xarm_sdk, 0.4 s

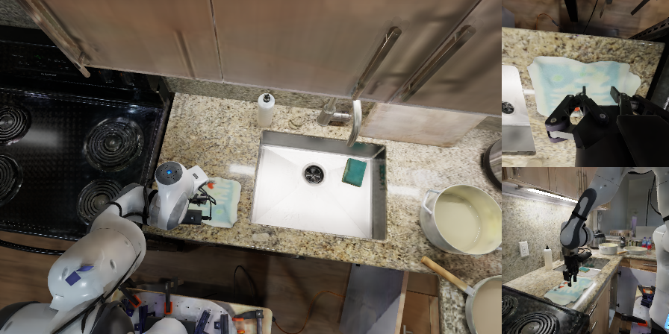R 463 -10 58, -5 2 -100, -5 100 2, 60. Camera 294 -253 1131, 30 3 -95, 12 -99 0
arm.set_servo_cartesian([463.3, -10.3, 57.5, 178.6, -2.8, -177.0])
arm.set_gripper_position(578)

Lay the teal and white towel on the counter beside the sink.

arm.set_servo_cartesian([482.0, -21.1, 55.6, 180.0, -0.4, -178.9])
arm.set_gripper_position(585)
